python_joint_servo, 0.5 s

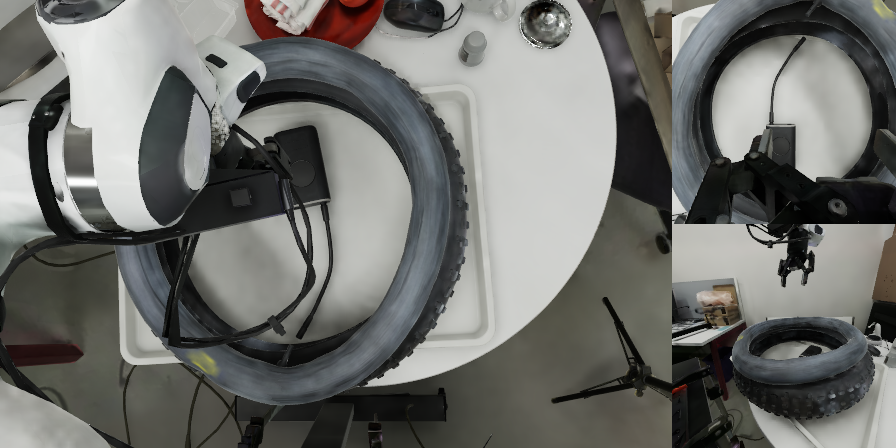R joints 20 17 -17 -103 2 103 -8, 548 37 370, -29 -6 -96, -21 98 1, 83. Camera 459 -137 1045, 9 9 -99, 1 -100 -9
arm.servo_j([0.352, 0.288, -0.295, -1.804, 0.027, 1.794, -0.148])
arm.gripper.move(0.083)

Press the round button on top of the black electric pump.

finish()
